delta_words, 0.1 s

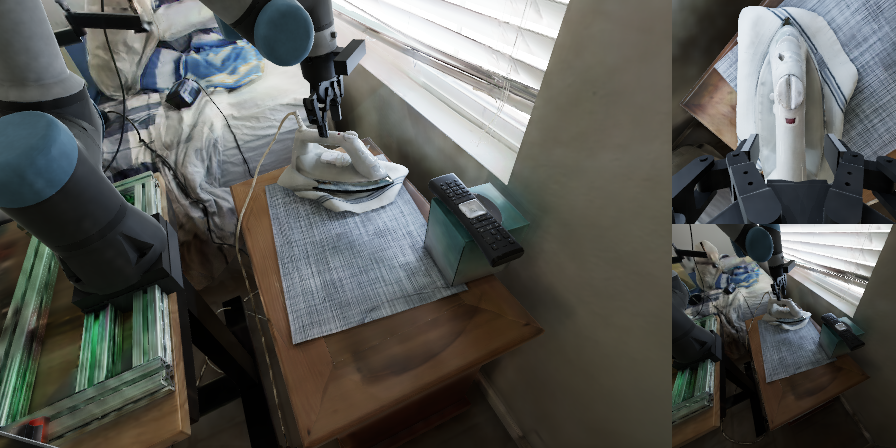R -64 389 652, 1 100 1, -41 1 -91, 58. Camera 559, -10 74 67, 99 13 0

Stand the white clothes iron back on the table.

R left 3 down 25 away 2 tipaway 0 open 1
